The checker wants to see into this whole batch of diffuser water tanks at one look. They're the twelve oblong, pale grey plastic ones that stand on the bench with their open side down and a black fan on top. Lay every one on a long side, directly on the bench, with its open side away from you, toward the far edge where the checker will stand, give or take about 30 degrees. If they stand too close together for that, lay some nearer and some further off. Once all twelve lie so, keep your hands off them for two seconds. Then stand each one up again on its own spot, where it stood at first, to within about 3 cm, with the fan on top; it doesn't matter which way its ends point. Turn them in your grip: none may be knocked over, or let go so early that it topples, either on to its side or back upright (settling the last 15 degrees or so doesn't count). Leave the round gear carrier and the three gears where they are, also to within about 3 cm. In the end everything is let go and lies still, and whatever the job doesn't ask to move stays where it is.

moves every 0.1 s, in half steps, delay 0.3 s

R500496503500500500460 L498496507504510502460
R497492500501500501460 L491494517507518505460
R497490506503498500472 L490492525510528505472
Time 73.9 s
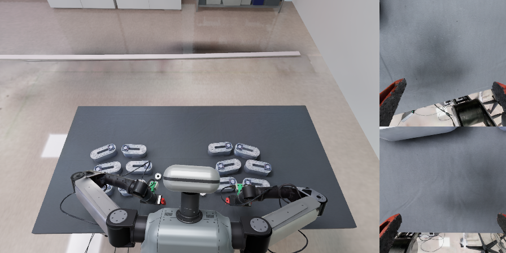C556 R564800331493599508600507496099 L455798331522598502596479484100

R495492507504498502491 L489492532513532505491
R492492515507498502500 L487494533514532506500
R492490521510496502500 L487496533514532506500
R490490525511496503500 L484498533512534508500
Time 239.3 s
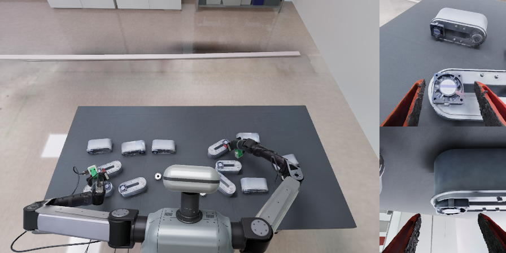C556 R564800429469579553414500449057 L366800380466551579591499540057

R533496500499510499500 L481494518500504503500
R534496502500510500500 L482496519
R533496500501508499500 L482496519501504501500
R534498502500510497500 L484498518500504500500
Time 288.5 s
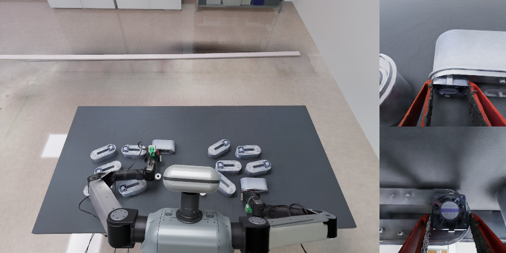C556 R585812355502579562400501502038 L444812420500550587600500500039

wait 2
R503480500501506504490 L499478496498504507490
R504458499501512510490 L497458494498506513490
R510442502504522516490 L500442492496514522490
R521434508506530519490 L493434493496518531490
R524440508508532520490 L493438493496520531490
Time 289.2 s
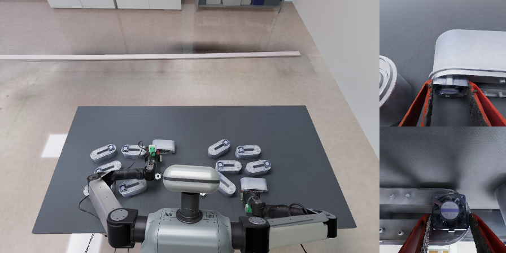C556 R584811354501579561400498504038 L445811419500552585600503499039

R522446507508532520490 L493444493496520531490
R522456504506532522490 L493454490497522532490
R521460505506532522490 L495458491497522532490
R521462505506532522490 L495464488496522531490
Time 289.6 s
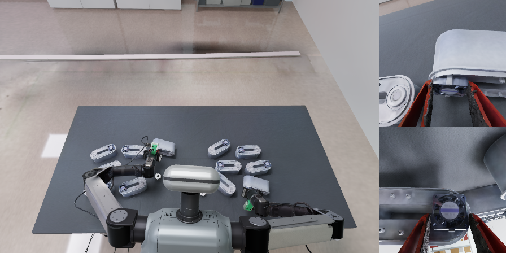C556 R585801354501578562404482524038 L444801416499556583596523485039

R518464505506532522490 L496464490494522529490
R520468504506532522490 L496468490494522529490
R520470504507530523490 L495468491496522531490
R520474504507530523490 L495472488496524531490
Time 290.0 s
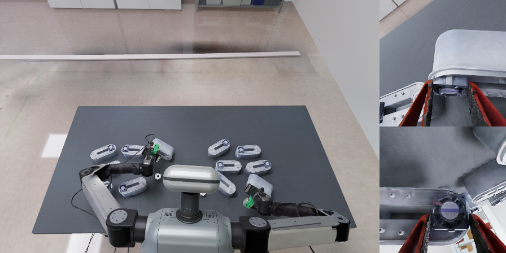C556 R589795355503577564417466544038 L444795413500560580584544468039

R521476502505532523490 L495474488496524531490
R518476502506530524490 L493476490494524529490
R517476504507530523490 L496478490494524529490
R518478502507530523490 L495478488496524528490
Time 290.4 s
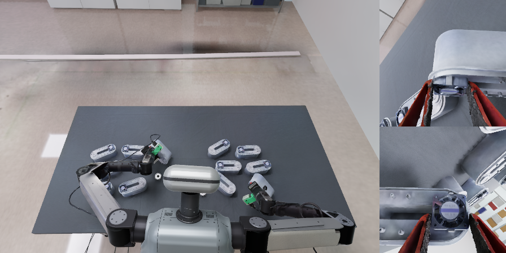C556 R592791355504575566436451560038 L443790411499563577565559452039

R515482502506530524490 L495482488496524528490
R518484502506530524490 L495484488494526529490
R518484502507530523490 L493484490494526529490
R520486501507530523490 L495484488495526527490
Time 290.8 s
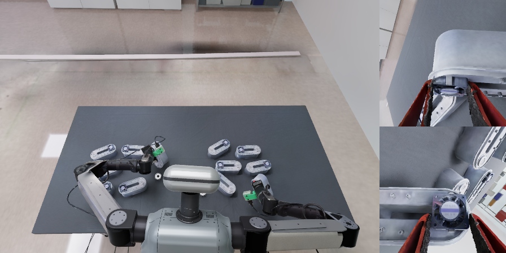C556 R594788356504574567461439569038 L442787408499567575541568440039

R518488502506530524490 L495486488495526527490
R518488502506528524490 L495488488496526528490
R518490502506528524490 L495490488496526528490
R521492502507530523490 L495492488495528527490
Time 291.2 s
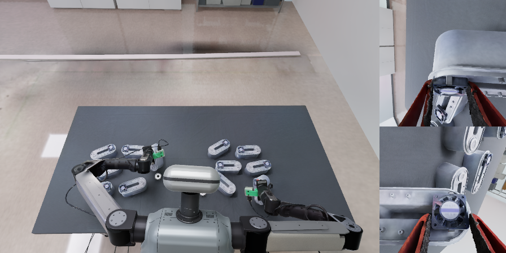C556 R596786356505572569489432572038 L441785405499570571514571431039

R524492502507530523490 L495494488495528527490
R520496501506528524490 L492494488495528527490
R521498500506530524490 L496496487493528525490
R521500500506530524490 L495496488493528525490
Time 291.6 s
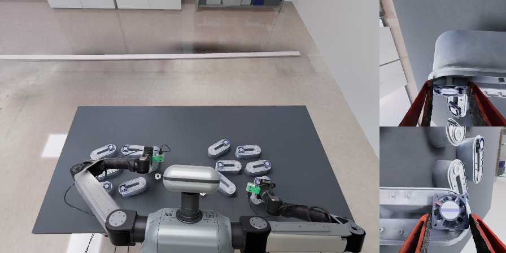C556 R598784356505570571518430569038 L441785403499573568485568428039

R520504498506528524490 L495498488493528525490
R520506498505528526490 L494500487493528525490
R521508497505528526490 L494502487495530524490
R520508498506528524490 L494502487495530524490
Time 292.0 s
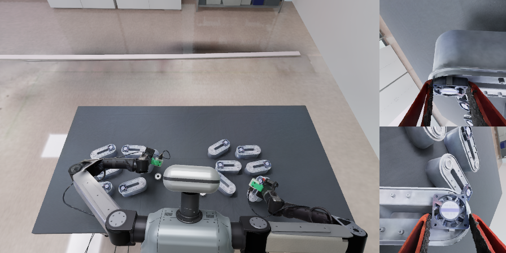C556 R601784357507568573545433559038 L440785400499576565458558431039

R521508497506526524490 L494506487495530524490
R517512495505526526490 L496508487495530524490
R520512495505528526490 L495512486492530524490
R519516497506528527490 L496516484492530524490
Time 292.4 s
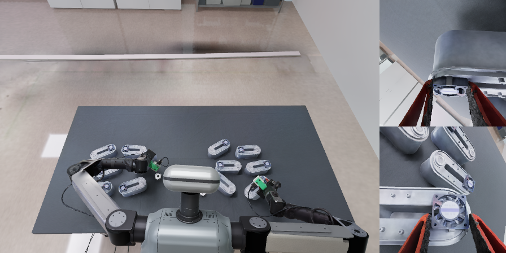C556 R603785357507566574569443545038 L439786397499579561434545440039

R519518497506526527490 L495518486493532522490
R519522494505526526490 L495520486493532522490
R517524495505526526490 L491524484492530521490
R516526496505524526490 L495526486492528518490
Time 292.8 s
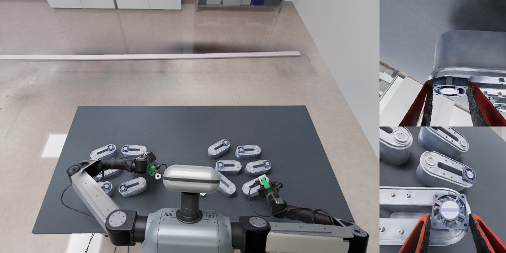C556 R606787358508565576587458526038 L439787395498582558415530456039

R513528496505520523490 L494526487494526517490
R507522496504514516490 L495520491495518513490
R504522496501510513490 L495518494497512508490
R504522496502512514490 L496518496498512507490
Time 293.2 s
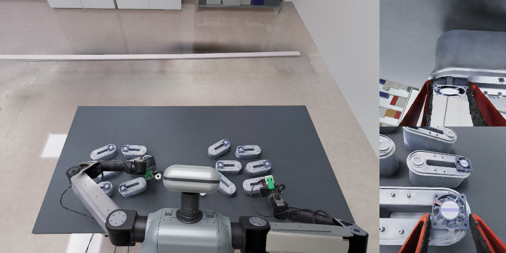C556 R610791358511563577597475507038 L438792392499584554404515476039

R506522497504512513490 L496518496498512507490
R503522497502508511490 L496514498498510507490
R502522496500506508490 L497512500500506506490
R503518497500506506490 L497512500498506504490
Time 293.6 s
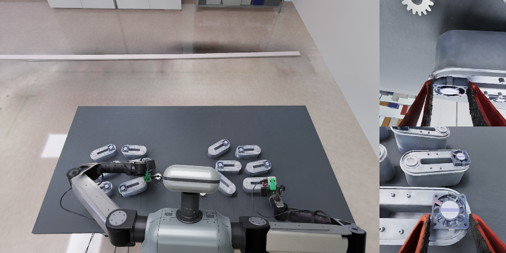C556 R611794358511562578599486498038 L438796390499586552401508486039

R501516499501506507490 L499512499500506503490
R501514499503504506490 L497510500500504503490
R503514497501504504490 L499510501500504503490
R500512497 L499510501500504503490
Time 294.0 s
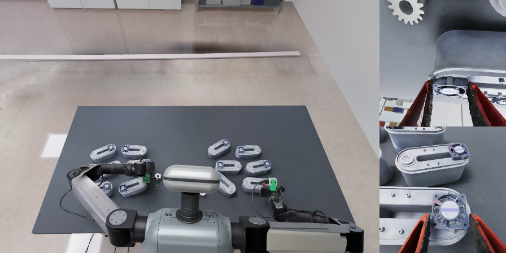C556 R612797357511562578599492492038 L437798389499586550401504490039

R500510497500502503490 L500506500
R499508499 L500506500501502501490
R501508499 L500506503
R500510500501502501490 L500506503501502501490
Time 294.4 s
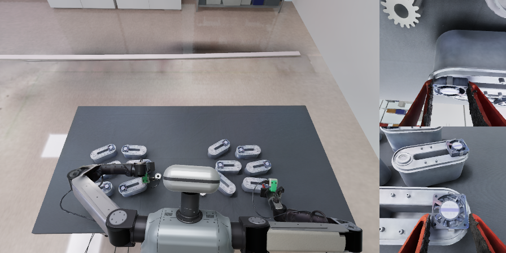C556 R612799357511562578599496490038 L437800389498587550400502493039

R501510499 L500506503
R500510497 L499506501501502501490
R500510497500502503490 L499506501
R500510497 L500506503501502501490
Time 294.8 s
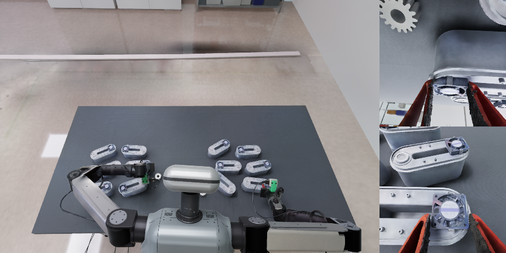C556 R612801358511561578599497489038 L436801389498587550400501493039

R499510499 L500506503
R499508499 L501508501501504501490
R500508500501502501490 L501506501
R501506499 L501504501
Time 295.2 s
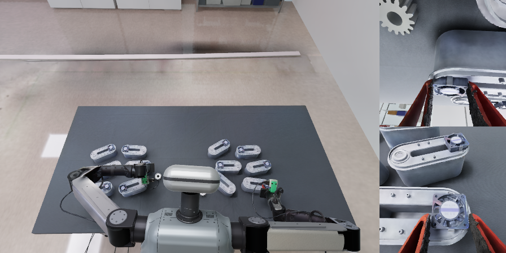C556 R613802357511562578599498487038 L436802389497587550400500494039

R501504499
hold
hold
hold
